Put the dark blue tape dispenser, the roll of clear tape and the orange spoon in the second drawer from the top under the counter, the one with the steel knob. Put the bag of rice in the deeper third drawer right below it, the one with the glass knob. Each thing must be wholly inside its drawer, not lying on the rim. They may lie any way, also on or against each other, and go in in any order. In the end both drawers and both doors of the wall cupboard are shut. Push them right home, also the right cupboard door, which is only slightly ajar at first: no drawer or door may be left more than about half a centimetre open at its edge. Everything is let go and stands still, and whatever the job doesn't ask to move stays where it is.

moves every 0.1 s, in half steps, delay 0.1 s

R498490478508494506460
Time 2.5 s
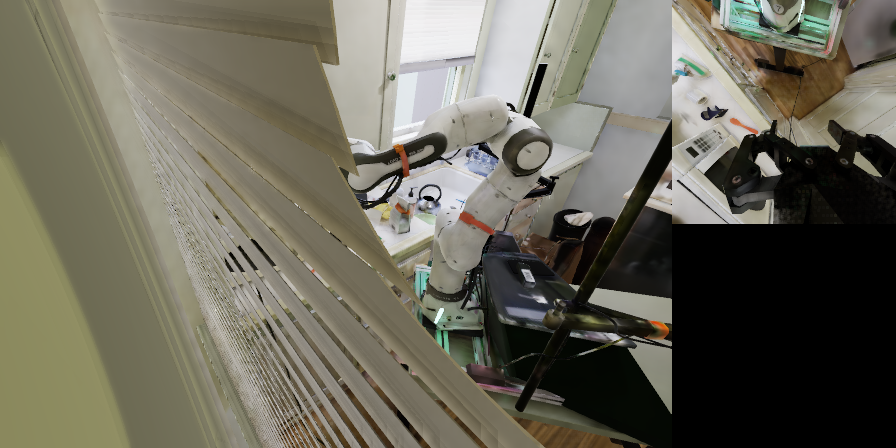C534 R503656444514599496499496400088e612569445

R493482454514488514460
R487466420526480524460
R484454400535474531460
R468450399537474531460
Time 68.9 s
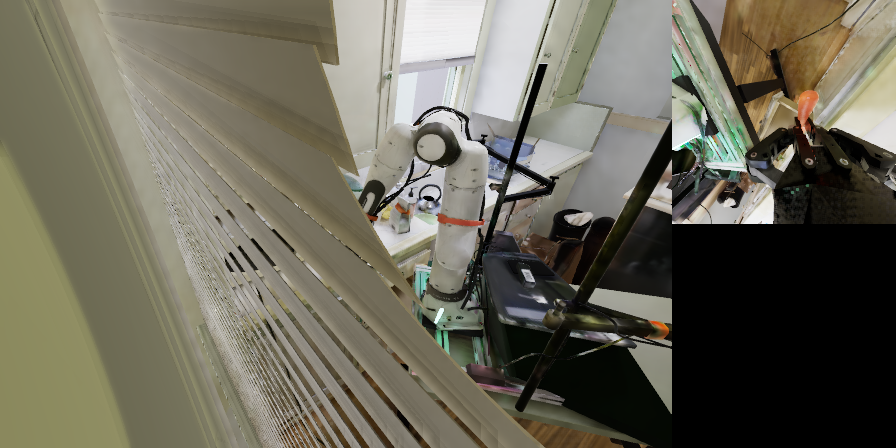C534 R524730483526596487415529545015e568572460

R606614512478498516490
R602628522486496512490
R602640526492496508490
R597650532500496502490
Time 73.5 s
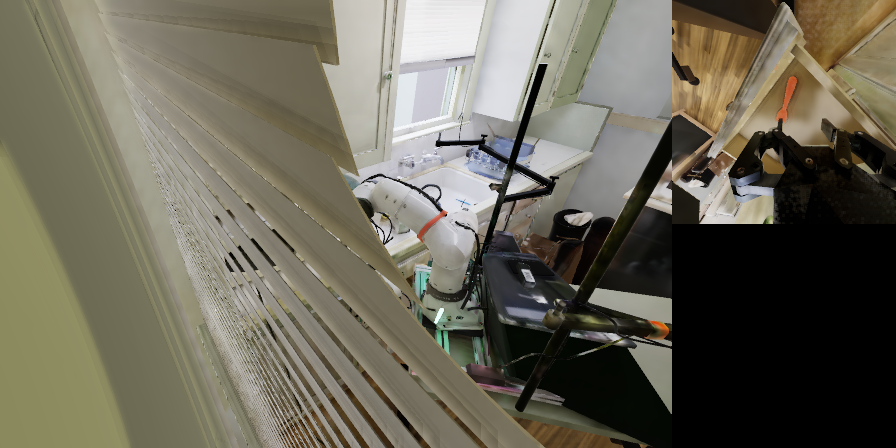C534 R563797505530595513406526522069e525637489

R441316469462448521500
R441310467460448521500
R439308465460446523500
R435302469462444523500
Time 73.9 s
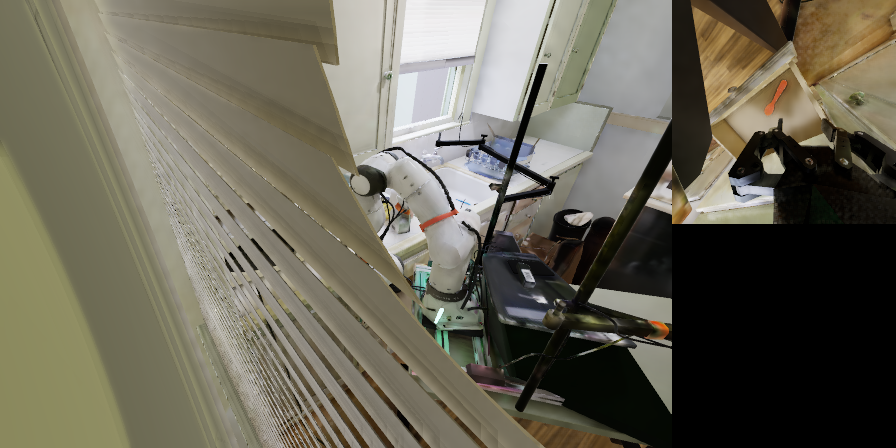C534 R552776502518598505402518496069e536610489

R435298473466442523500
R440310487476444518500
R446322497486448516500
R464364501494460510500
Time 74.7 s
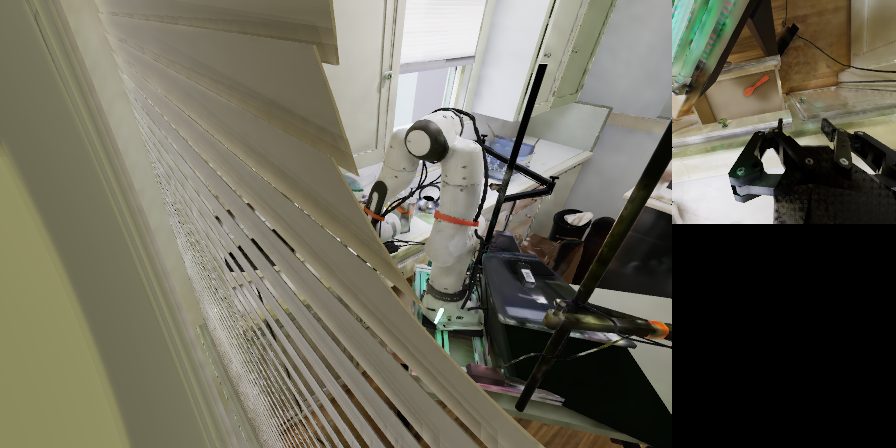C534 R533737502502600495410500456069e570573468

R423410561514466510500
R404410584516464512500
R394416594518464514500
R392428602518466512500
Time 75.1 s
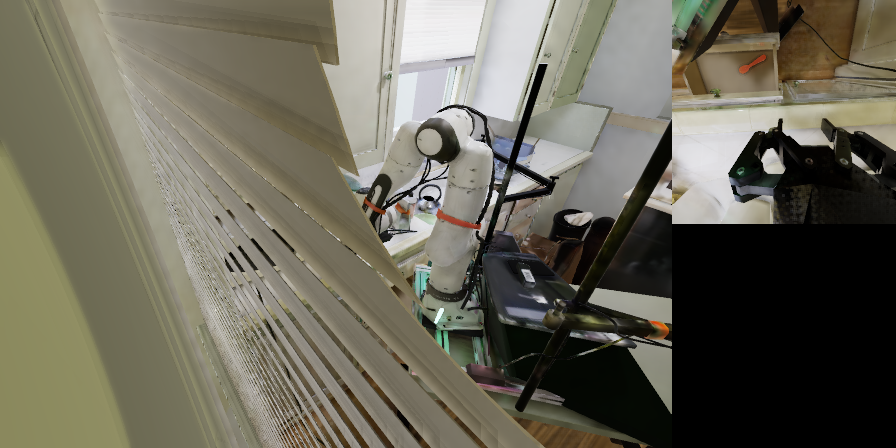C534 R521726511495600503417498444069e575571463

R392440606520468512500
R390450610520470510500
R388458616520470510500
R422478589514476506500
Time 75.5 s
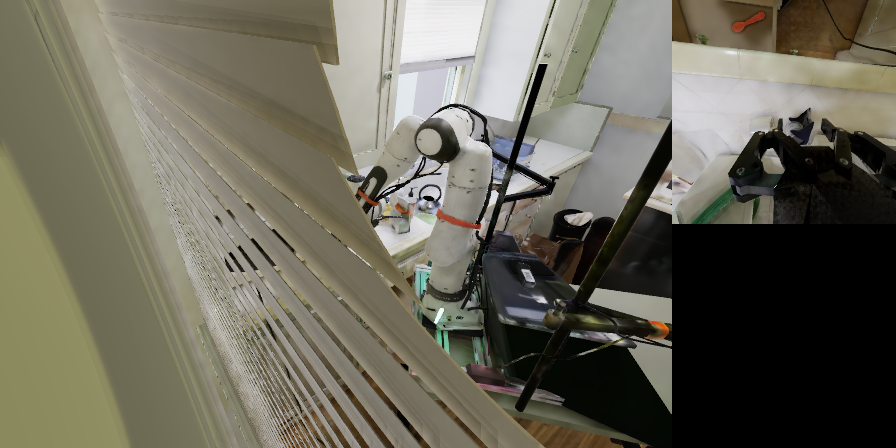C534 R504715524486598513425498433069e574571464

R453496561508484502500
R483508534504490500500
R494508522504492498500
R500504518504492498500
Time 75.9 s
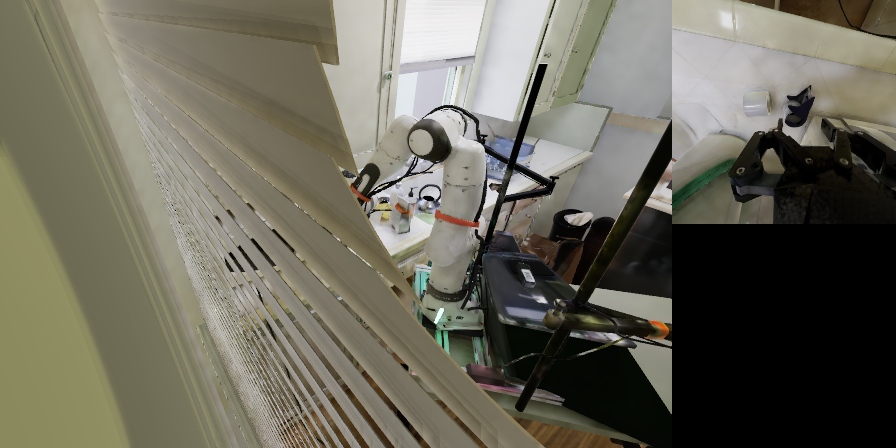C534 R496713532483597515429498429069e571573468

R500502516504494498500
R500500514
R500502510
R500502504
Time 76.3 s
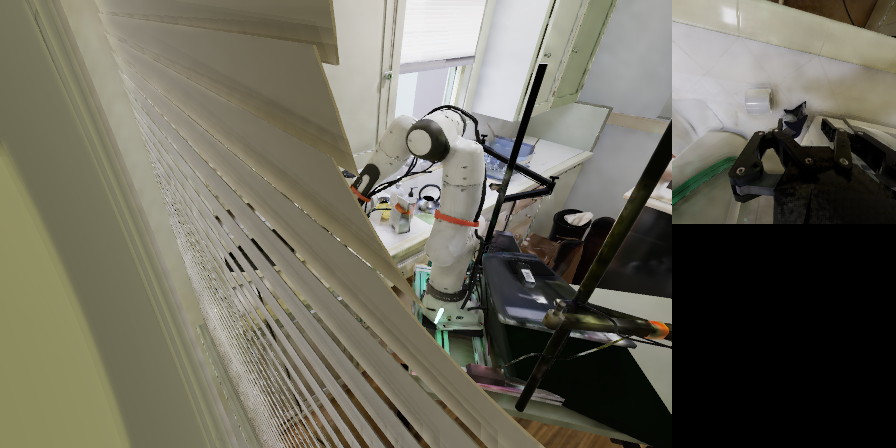C534 R496713533483597516431500428069e571573468

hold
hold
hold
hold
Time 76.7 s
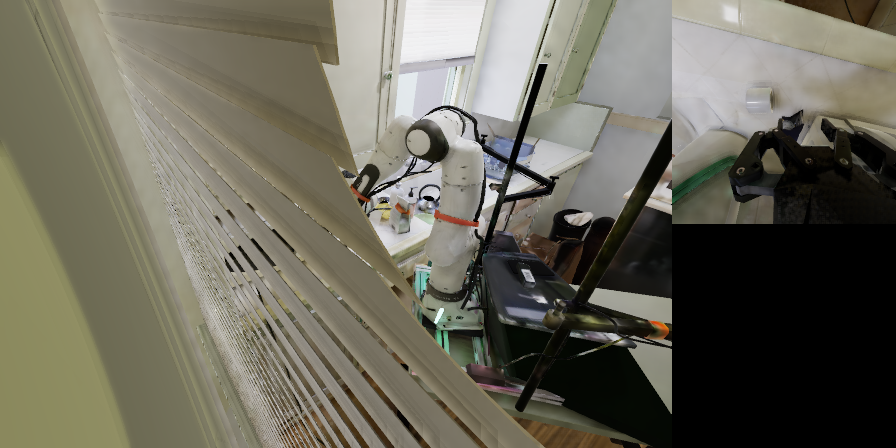C534 R496714534483597516431500427069e570573469

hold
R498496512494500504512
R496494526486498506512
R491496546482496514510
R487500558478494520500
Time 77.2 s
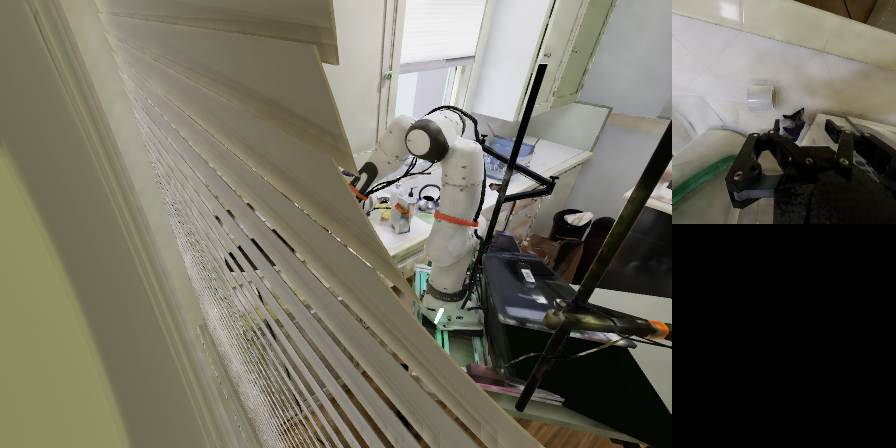C534 R496713536481597515432498427081e570573470

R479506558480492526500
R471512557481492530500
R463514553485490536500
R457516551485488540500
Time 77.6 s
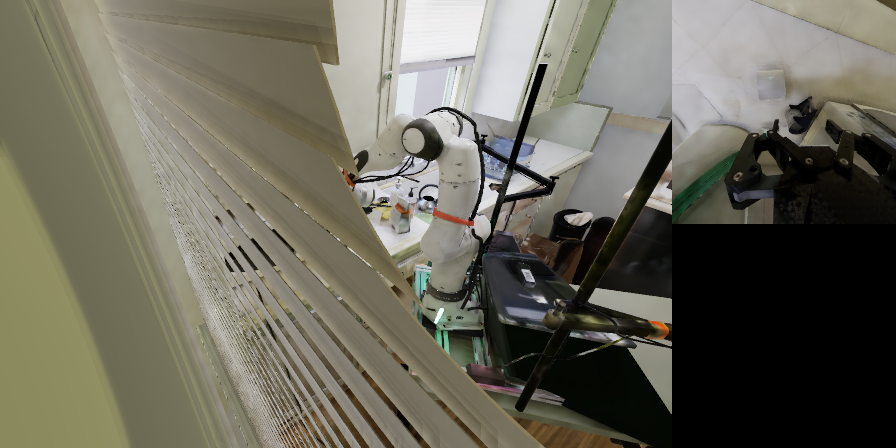C534 R496713547469595508435485426082e570576476

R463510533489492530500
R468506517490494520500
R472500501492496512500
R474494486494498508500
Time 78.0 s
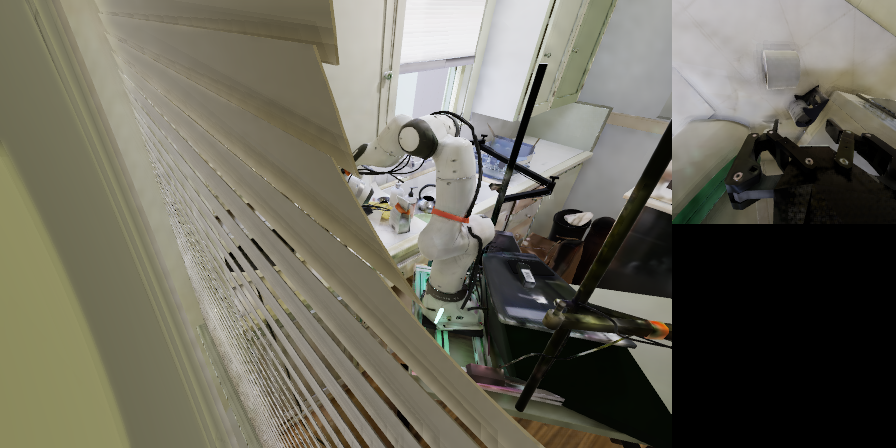C534 R494716554457590504440475424082e570579484

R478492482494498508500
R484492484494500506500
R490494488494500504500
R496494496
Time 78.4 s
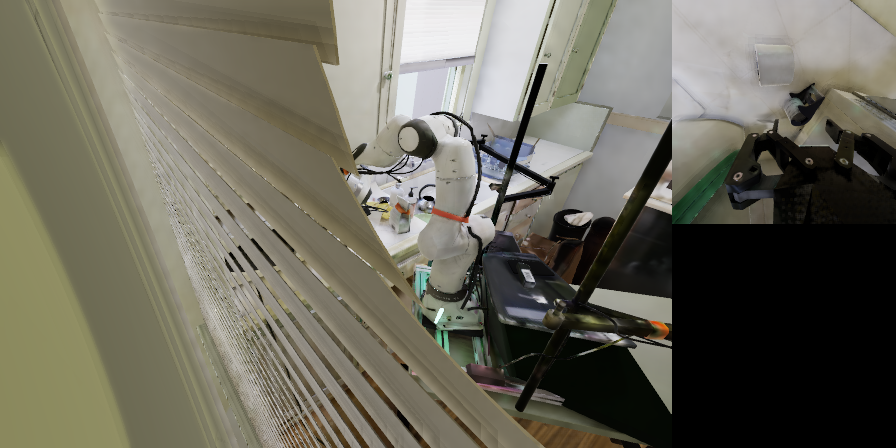C534 R491715552455589502441473424082e570580485

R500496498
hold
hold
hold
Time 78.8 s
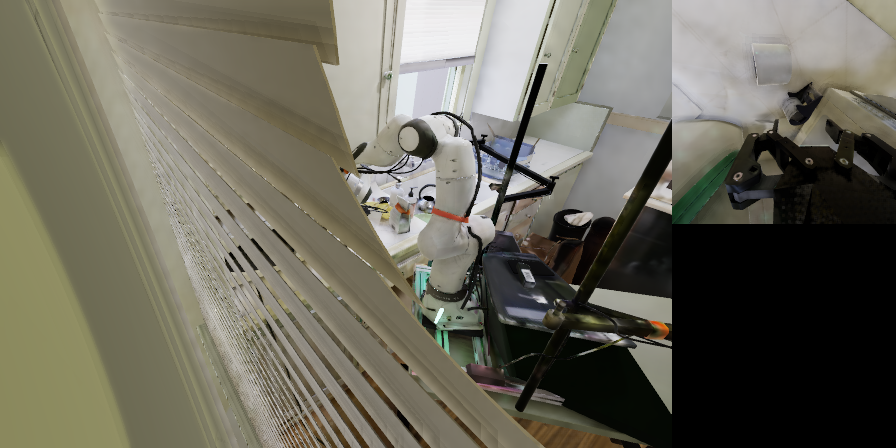C534 R490715552454589501442471424082e570580485

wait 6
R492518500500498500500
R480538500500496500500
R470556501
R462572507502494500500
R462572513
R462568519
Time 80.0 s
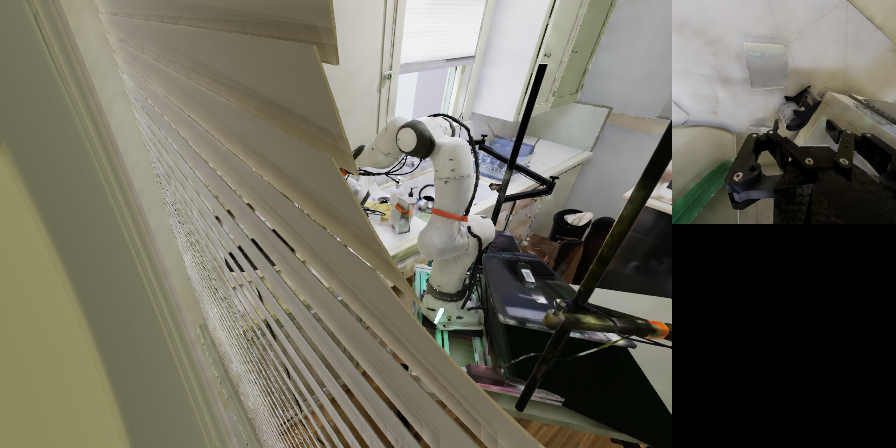C534 R488718550454589498444470423082e569581487

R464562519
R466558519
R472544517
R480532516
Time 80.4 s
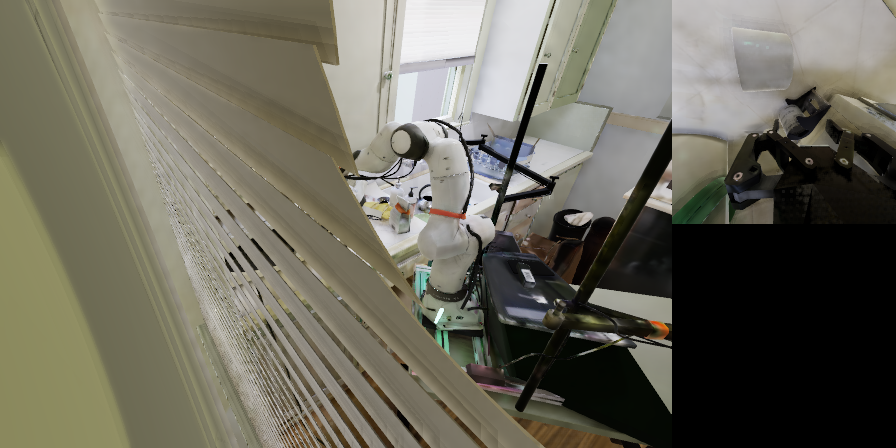C534 R485726550454589497445469423082e566586494

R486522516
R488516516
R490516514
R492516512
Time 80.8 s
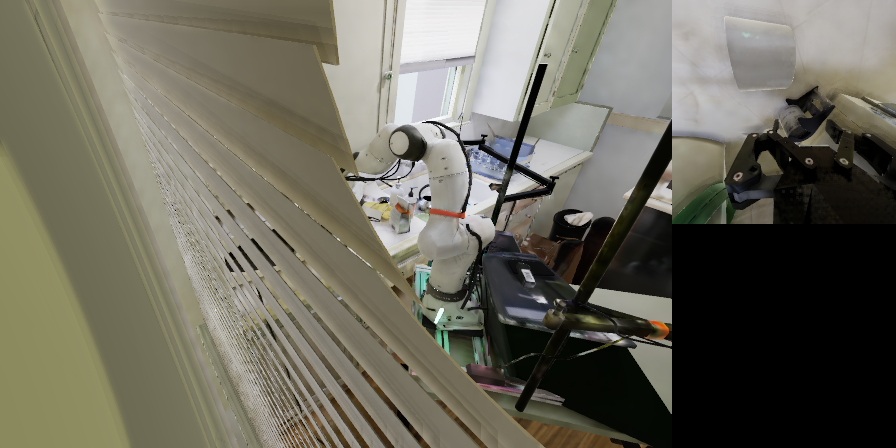C534 R483728551454589497445469423082e565588495

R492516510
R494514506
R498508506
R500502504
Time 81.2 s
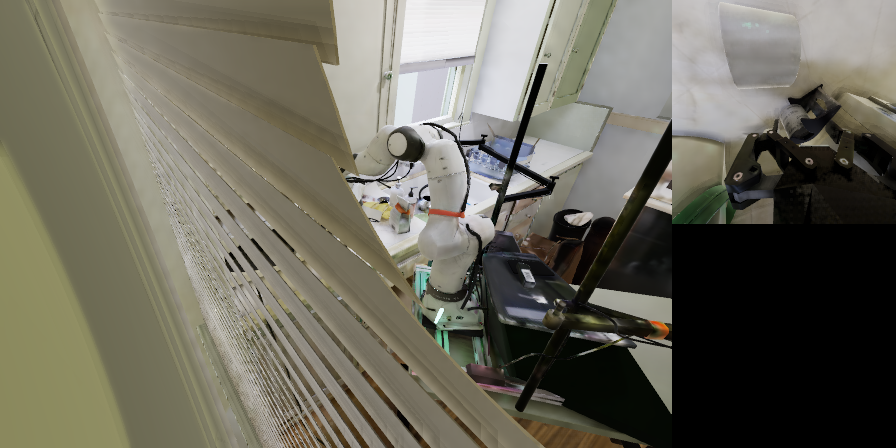C534 R482730552454589500444471422082e564590496

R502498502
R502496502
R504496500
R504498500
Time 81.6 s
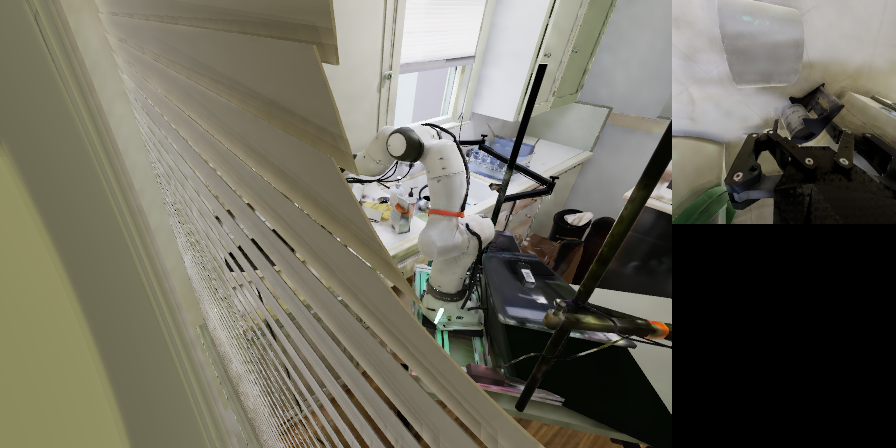C534 R482730553454589500444471422082e563590497

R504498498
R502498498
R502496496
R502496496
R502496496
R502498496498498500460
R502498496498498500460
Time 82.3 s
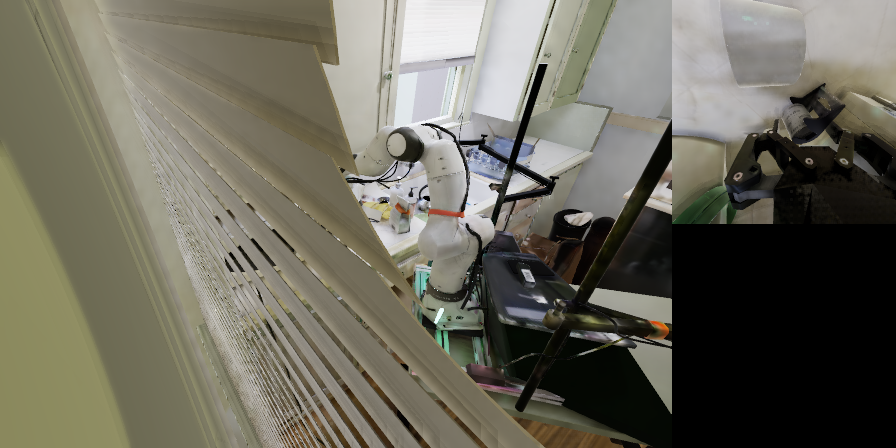C534 R482730553454589500444472422080e563590497

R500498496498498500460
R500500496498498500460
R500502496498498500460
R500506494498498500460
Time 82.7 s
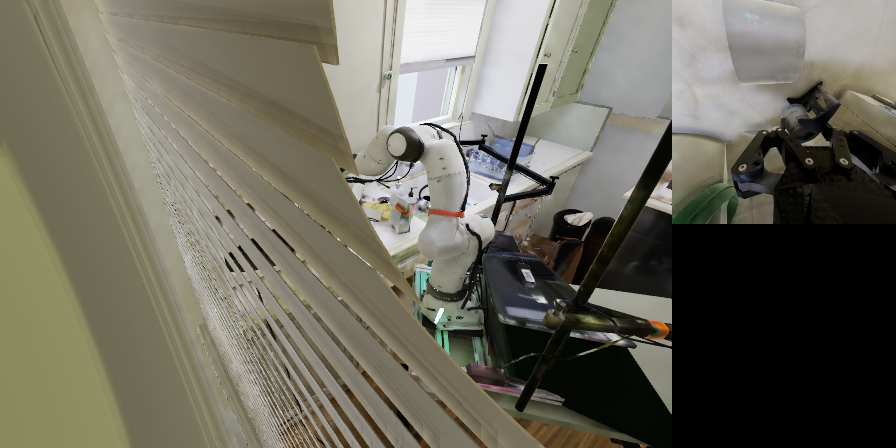C534 R482729553454589501444472422061e564590497

R508490494498498500460
R514472496498498498460
R520450494500500496460
R526432490502502494460
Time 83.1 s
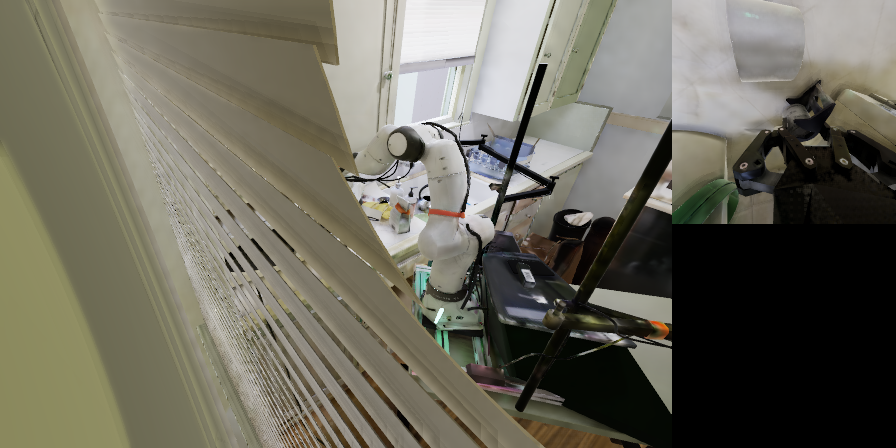C534 R482728554454589500445472422055e564589495

R522444486500504494460
R516460484500504496460
R512480486498502496460
R512496490
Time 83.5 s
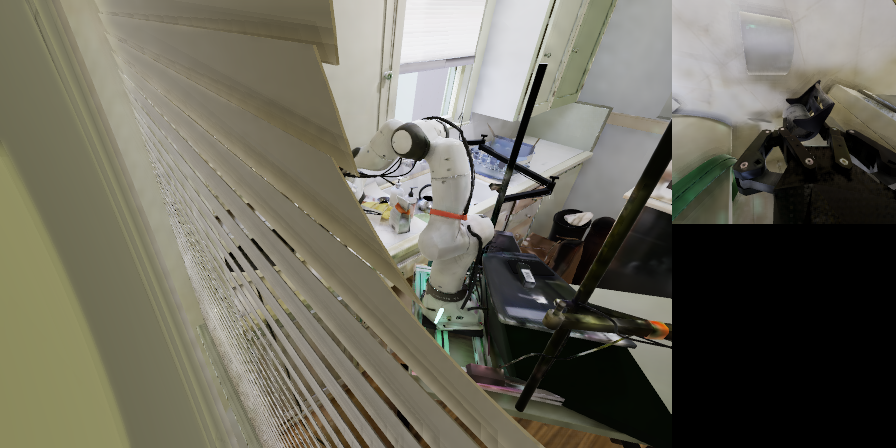C534 R484720553455589502445473421054e566584490

R508502492496502496490
R508502496
R504500496
hold
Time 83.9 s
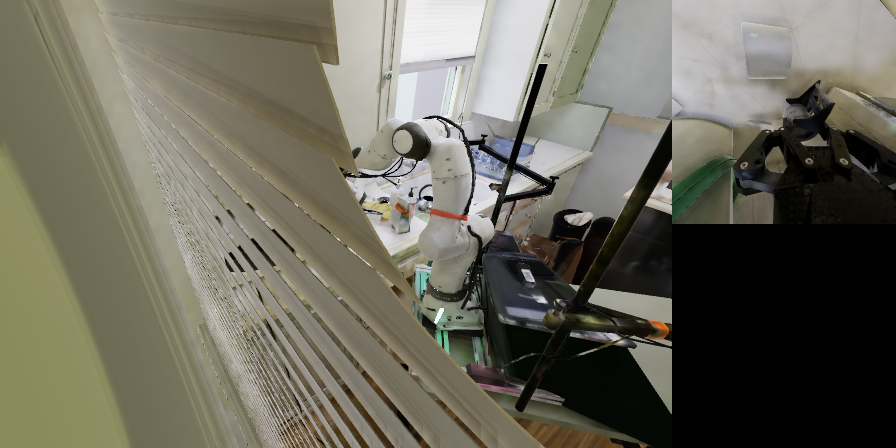C534 R485720552456590501444473422054e566583489

hold
hold
hold
hold
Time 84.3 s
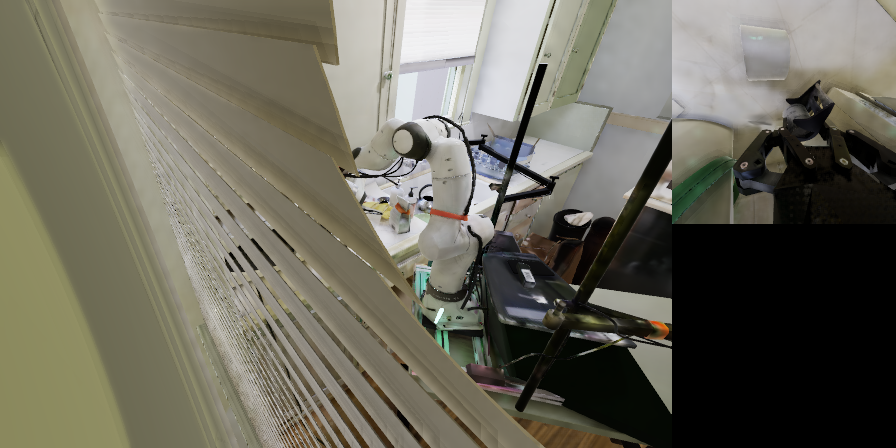C534 R485720552456590501443473422054e566583489

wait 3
R520496478498504494490
R541490453494508488490
R574480415490512480490
R600468384485516472490
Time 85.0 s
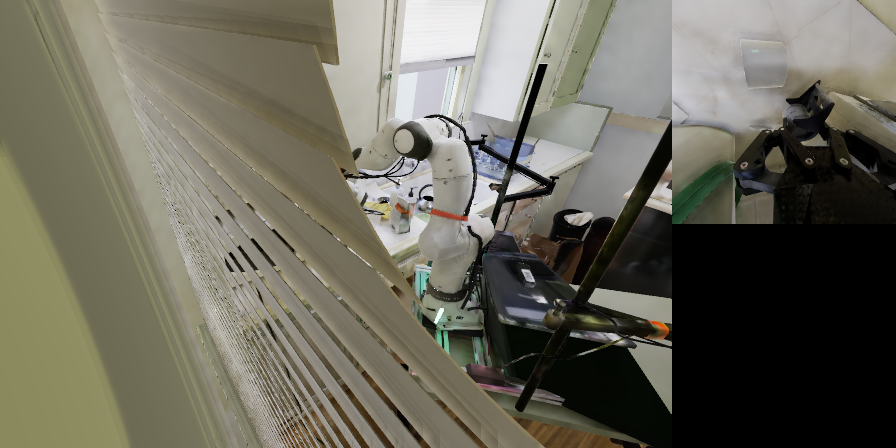C534 R488720549459591500441473424054e567581486

R617460362483520468490
R627452352483522466490
R633460350485524466490
R637468351485524466490
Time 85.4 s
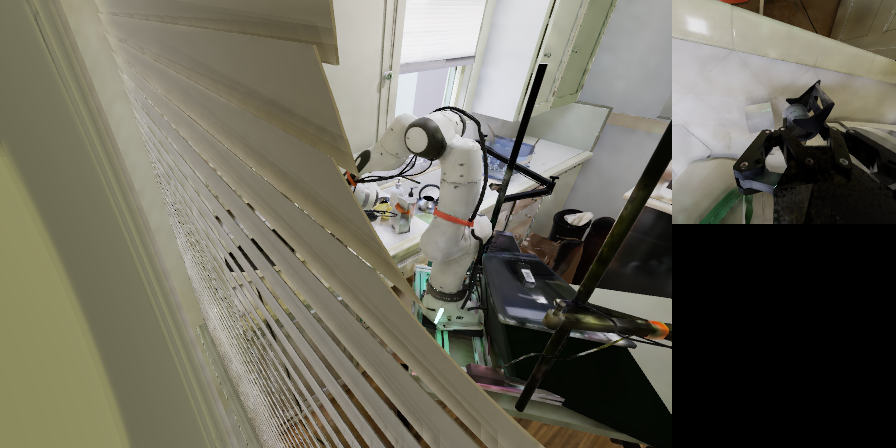C534 R504717530474596493430476432054e573574472

R634498366485528468490
R628524382485530468490
R616564404485532472490
R607594420485532472490
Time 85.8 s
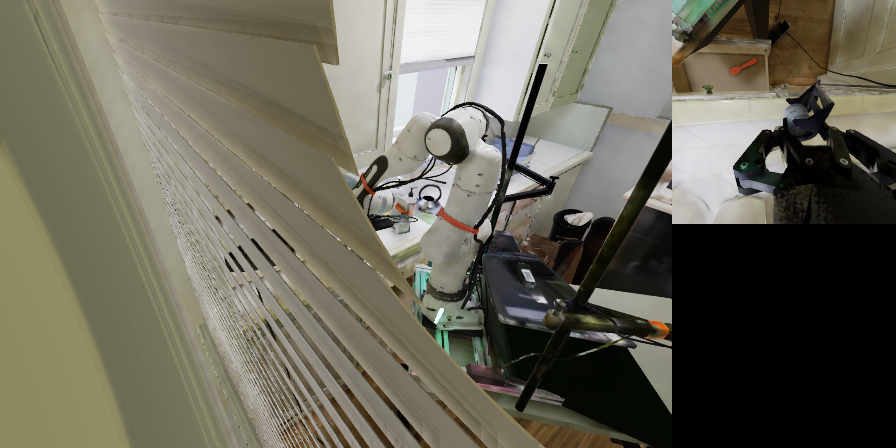C534 R524718510490599486418484445054e580569458

R593626440488532476490
R581650460492534478490
R574670479496538480490
R572684489500540480490
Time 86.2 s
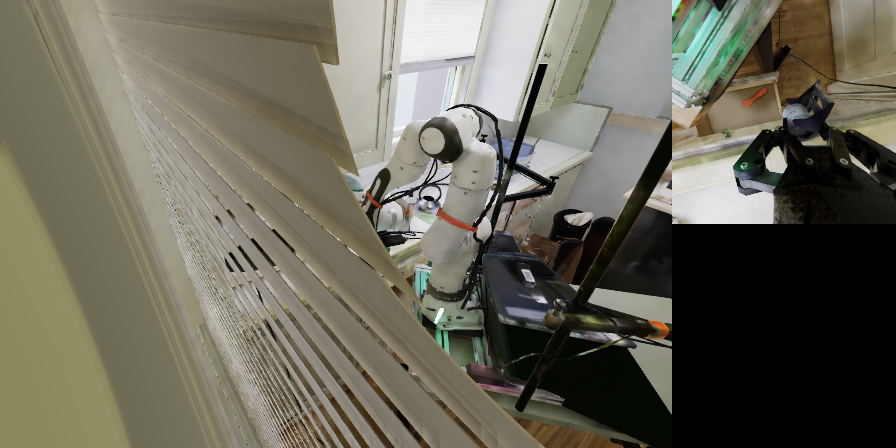C534 R541733498501598480408493461054e576571465

R566684505510544480490
R562682515520546478490
R549662529530544479490
R537646537538540479490
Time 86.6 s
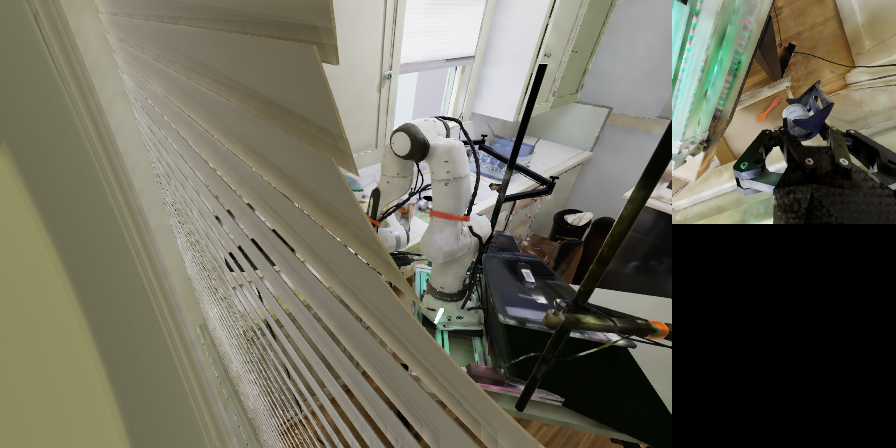C534 R553755497507598483402504481054e562584487

R529630543544538479490
R529618547546536479490
R531612549548534477490
R535610551550534477490
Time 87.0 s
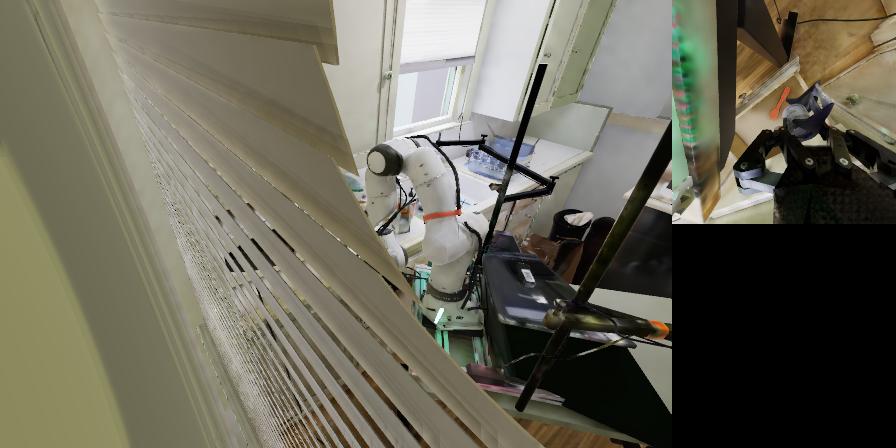C534 R558770500514599497401514501054e549602498

R537608553552534477490e392684490
R541608551552532477490
R549612555550526477490
R559614561548520477490
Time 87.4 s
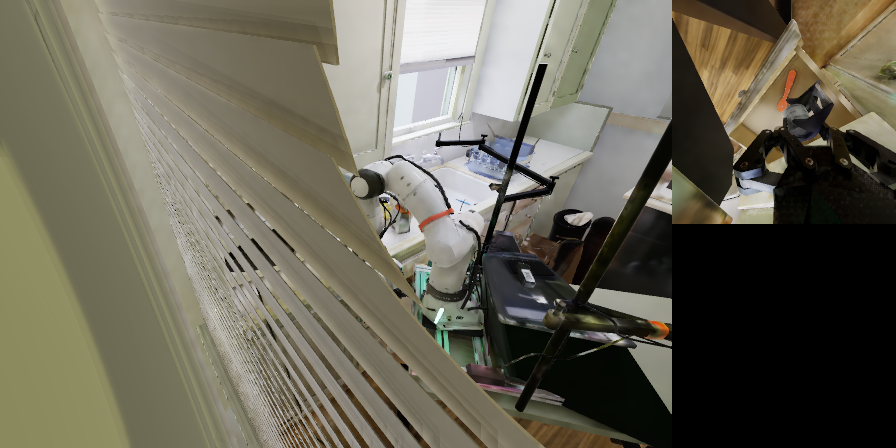C534 R563782506525596515405522523054e534622498

R569616569546510479490
R577616573542500479490
R577604567538496481490
R573592561532494483490
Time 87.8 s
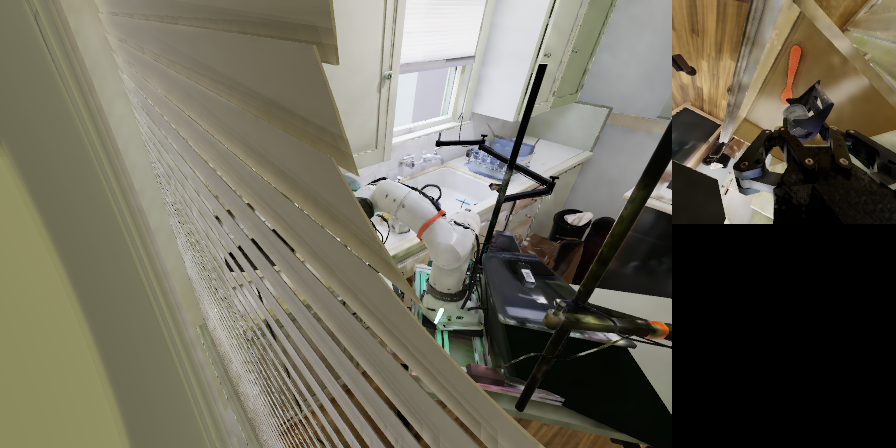C534 R571797515536588531410524535054e526647493

R557576547526494488490e495636456
R543562537522494490490e497610456
R531552529518492492490
R526550522514492494490
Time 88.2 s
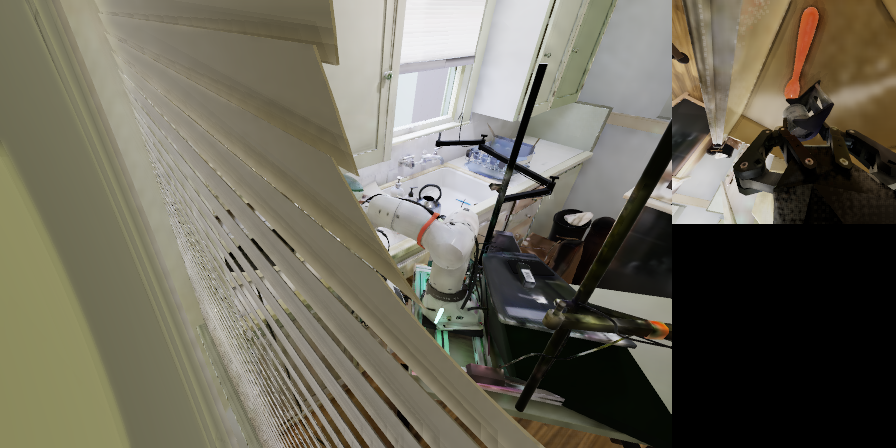C534 R578807522539583540410525537054e525663490

R524536514510494494490
R522524510508496496490
R520514506508496496490
R516508502506496496490e502528488
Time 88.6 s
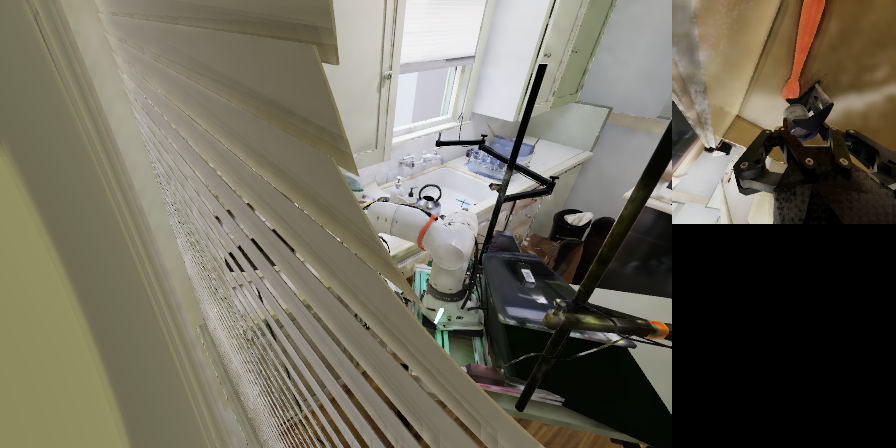C534 R579811525539582542410525536054e525669488

R516508500506496496490
R516506498506496496490
R516506498506496496490
R514504498504498496490
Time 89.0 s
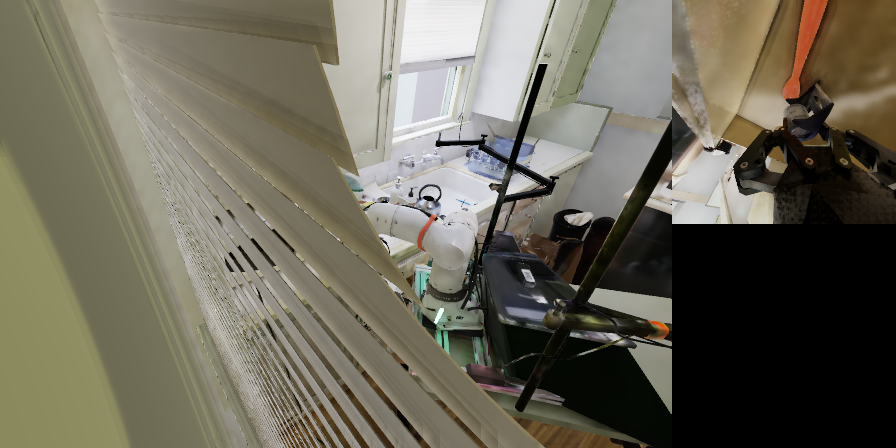C534 R580812525539581543410525535054e526670487

R508502500
hold
R496498502
R496496502
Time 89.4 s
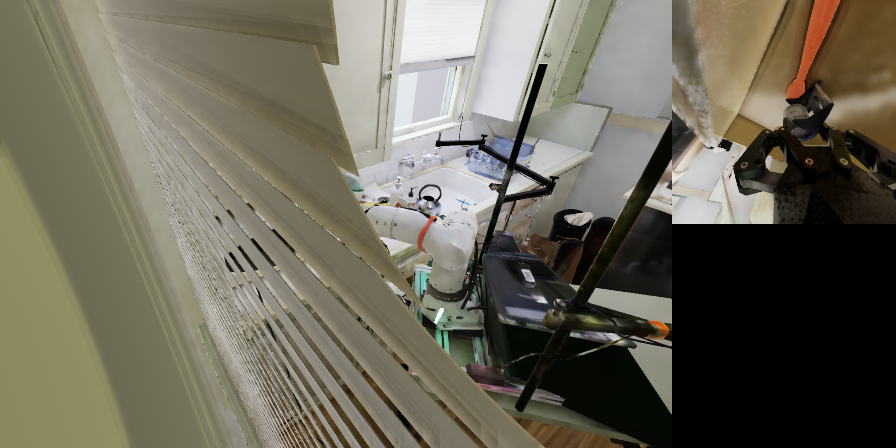C534 R582813524540580545410525535054e526673486

hold
hold
hold
hold
R500496498498500500526
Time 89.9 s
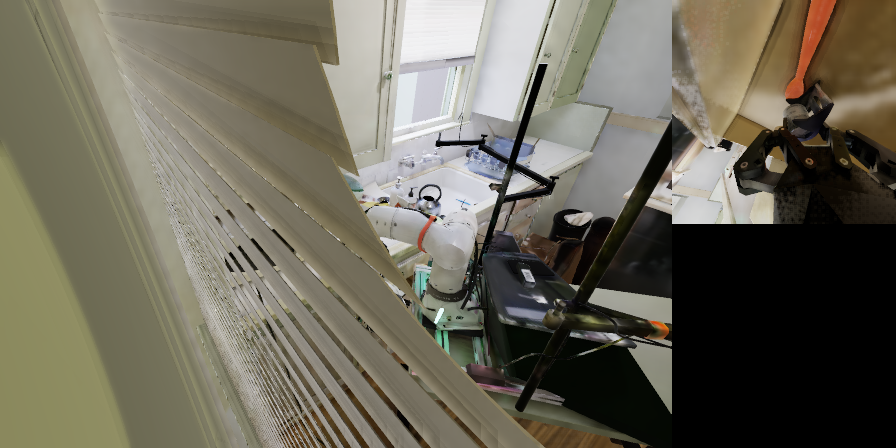C534 R581813525540580545410525535054e526673486

R500496498498500500526
R484476480496504502526
R469458465492508504520
R451434443488510506512
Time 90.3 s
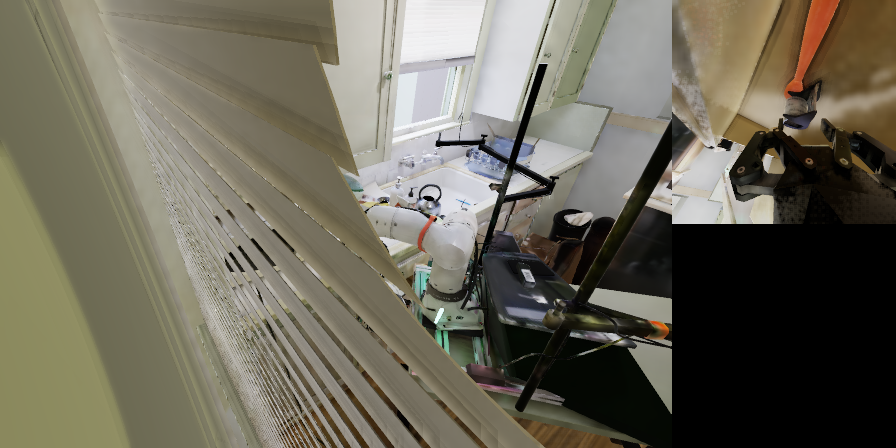C534 R581812525540580545410525536068e525673486

R439418429484512508500
R433404423476504510500
R431396425468496513500
R433386429458484515500
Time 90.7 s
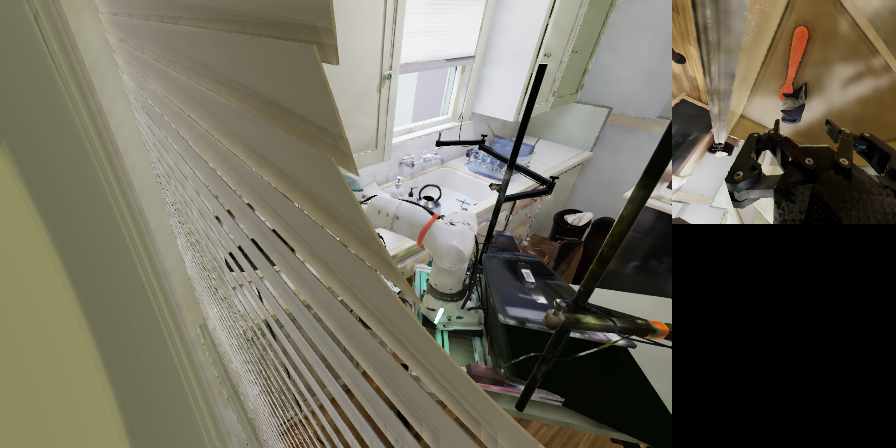C534 R572802517538583541410523537080e523659486

R433382431450474517500e543296547
R435374435446468519500e565282549
R435368433444464519500
R433364431444462519500
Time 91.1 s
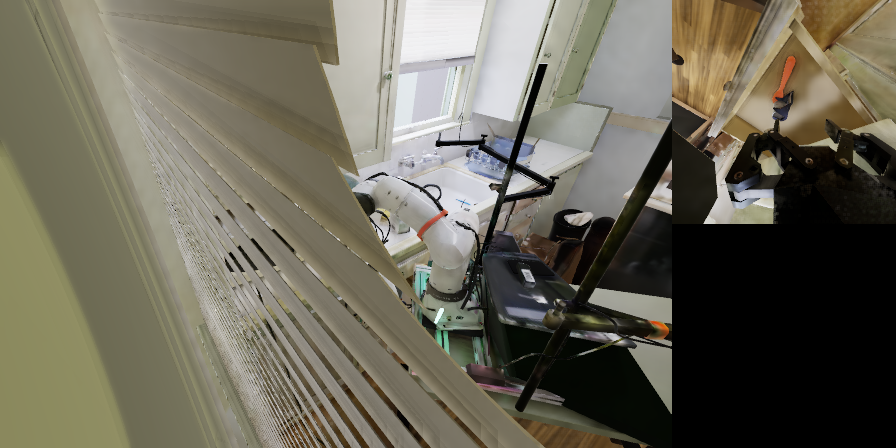C534 R561788510527592529404522520080e526635490

R429362429444460521500
R425358433444458521500
R427356437446458521500
R429344451452454521500
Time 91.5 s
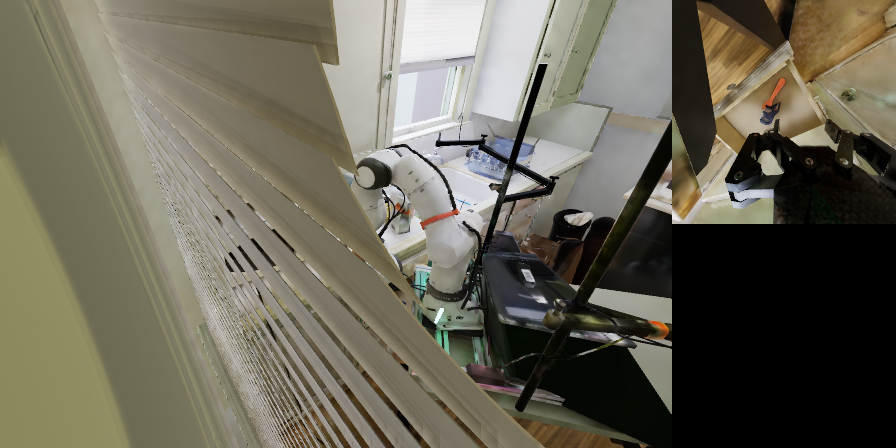C534 R550772501515599507401515496080e539607491

R431336463458450521500
R446338487470452519500
R460344505480454514500
R480378512490464510500
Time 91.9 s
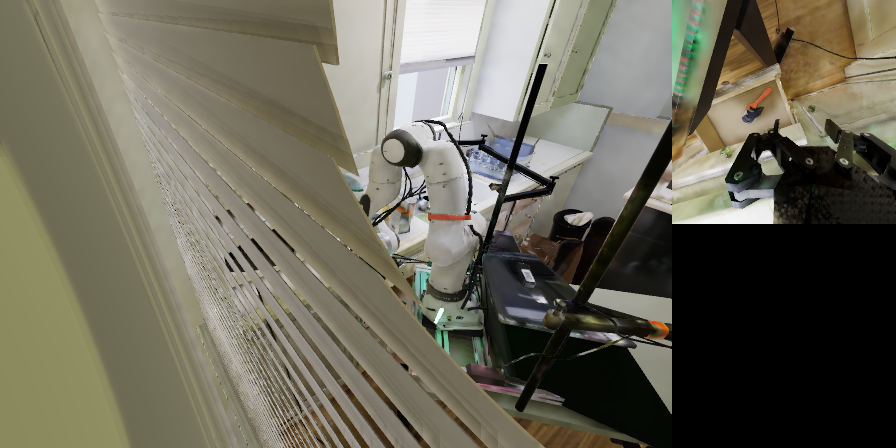C534 R539752498505599490404502472080e557583480

R496410514496474506500
R500424526500476504500
R499428538504476504500
R483416572508470504500
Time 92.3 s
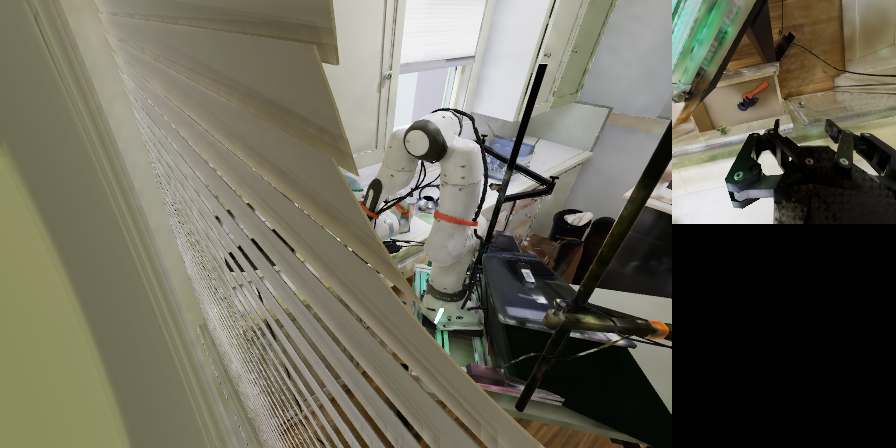C534 R535738501502599488409497458080e570573469

R468404599512466508500
R452406623514464508500
R445412637516466508500
R439428643516468508500
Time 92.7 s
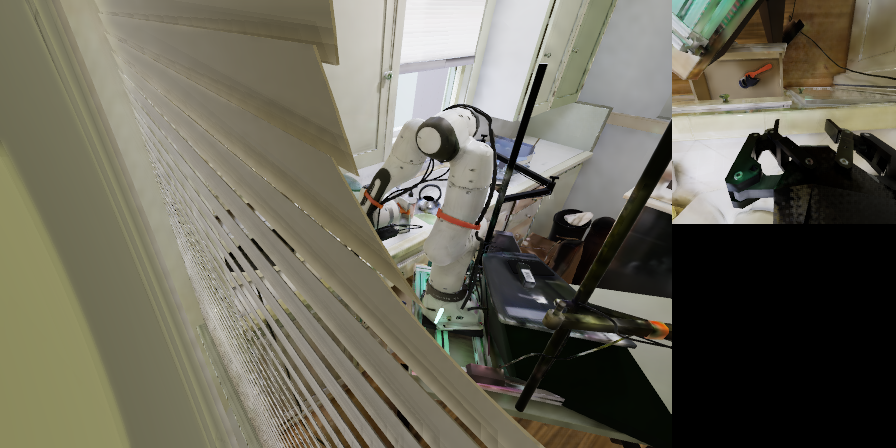C534 R530726514498600495418496443080e577570464

R437440645516470506500
R433452647516470504500
R431460649516470504500
R452482611512478500500
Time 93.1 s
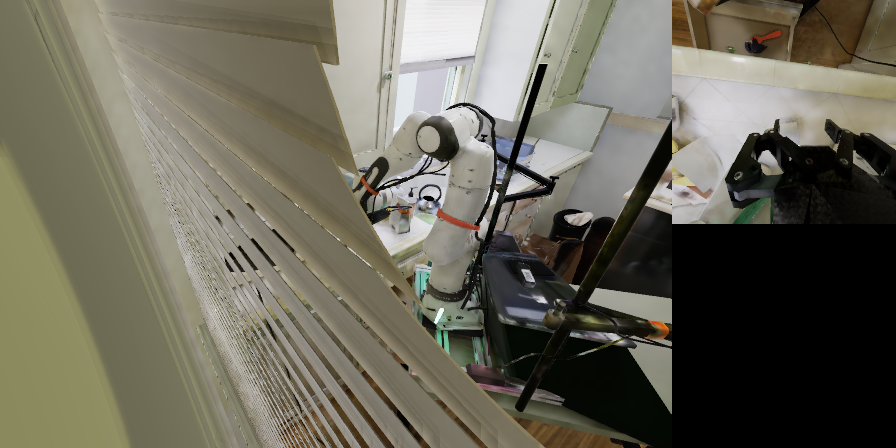C534 R521716531492600504426497433080e578570465

R473500571506488498500
R493512536500494494500
R500512520500496494500
R502508516500498494500
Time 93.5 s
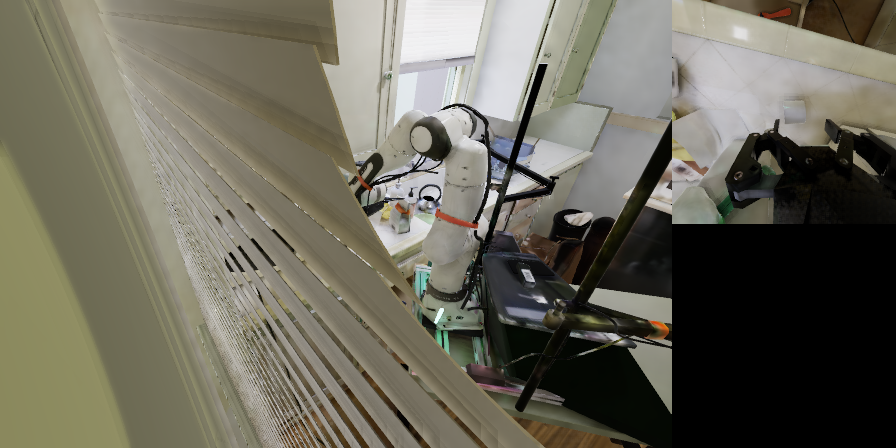C534 R514712543489599508432499427080e575572469

R502506514
R502506512
R502504508
R500504504
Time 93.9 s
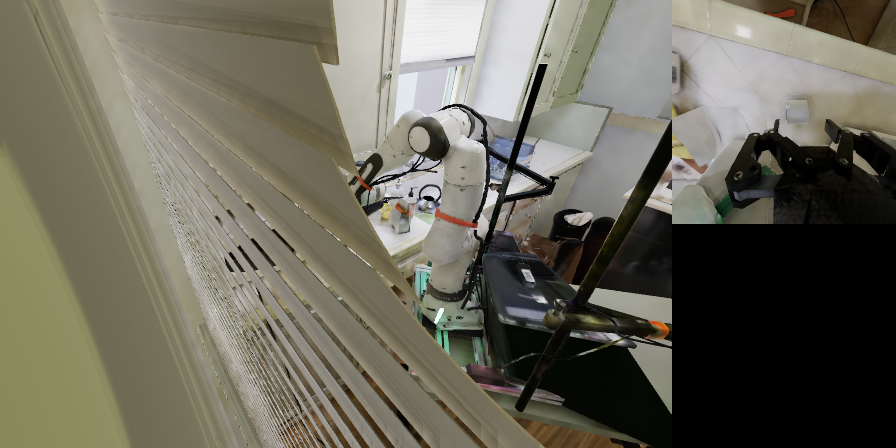C534 R515713545491599508434500425080e575572470

hold
hold
hold
R500498496
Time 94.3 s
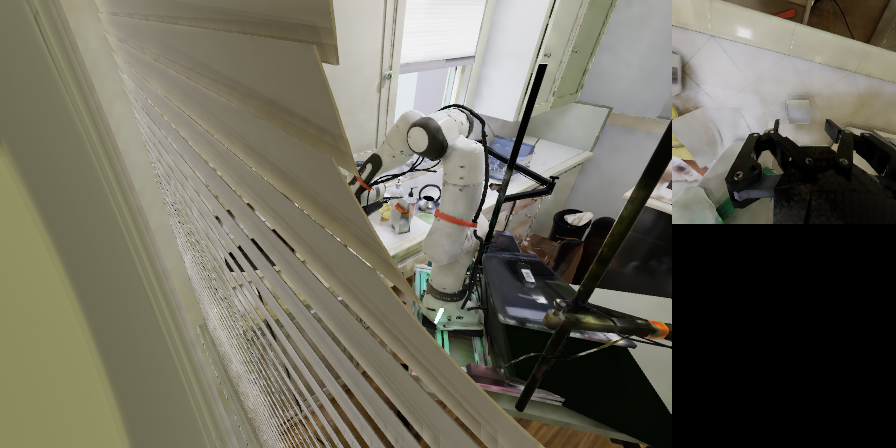C534 R515714546492599508433500426080e574573471

R500498496
R500498496
R500498496
R500498496
R500498496
R496520498500498500500
R492542500500496500500
R488562502500494500500
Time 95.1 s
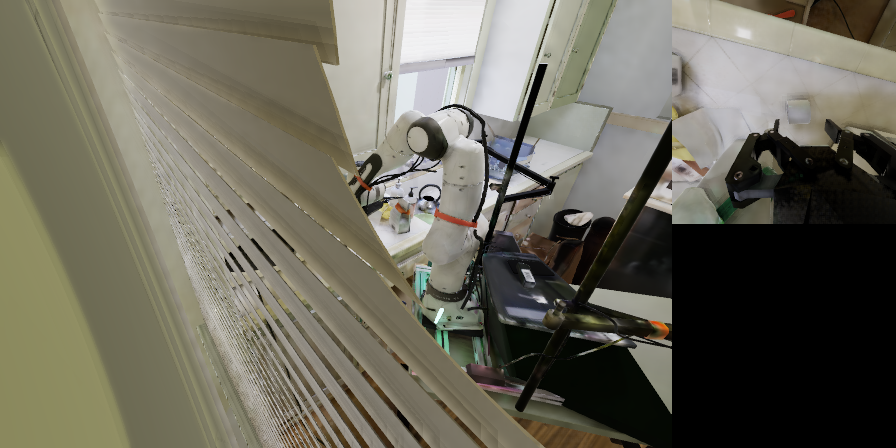C534 R515714545492599508432500426080e573573472

R484574508500492502500
R482572514502494504500
R480566518502494504500
R482558520504494504500
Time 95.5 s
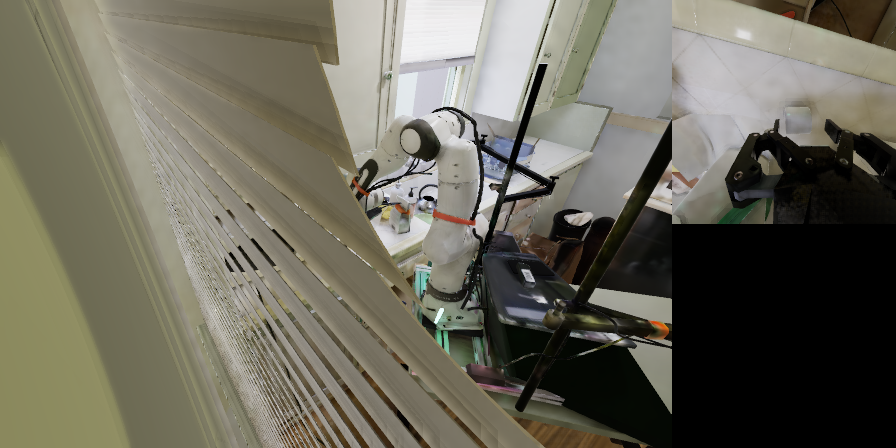C534 R514723544493600506433500425080e570576476

R484552520504494504500
R486536518504496506500
R488524516504496506500
R488514514502496506500
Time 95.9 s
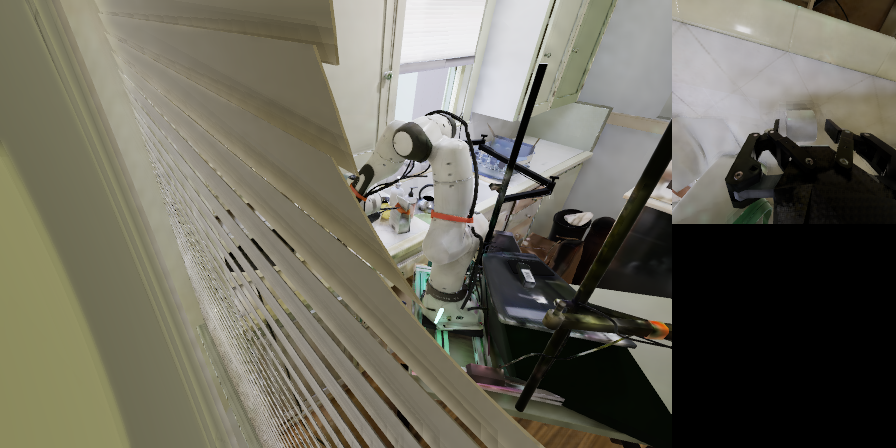C534 R514729545494600506434500425080e566579481

R490508514502496506500
R492504514502496506500
R494506512502496504500
R496506510
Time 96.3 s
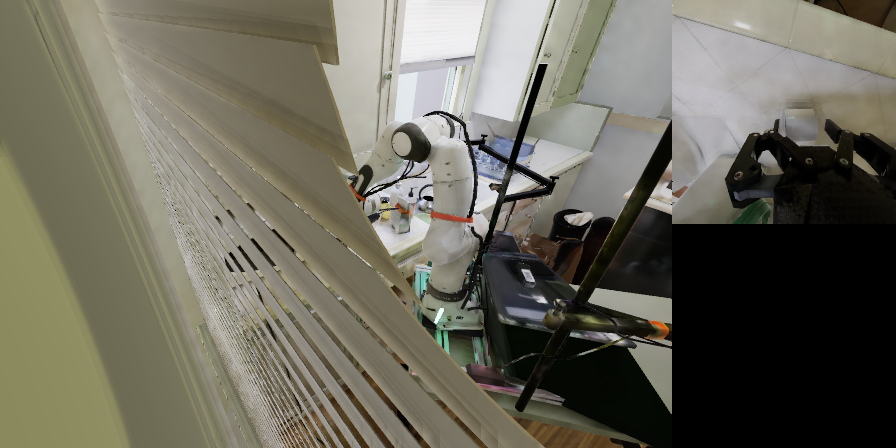C534 R513729545493600506434500425080e565580482

R496506508
R498504504
hold
hold
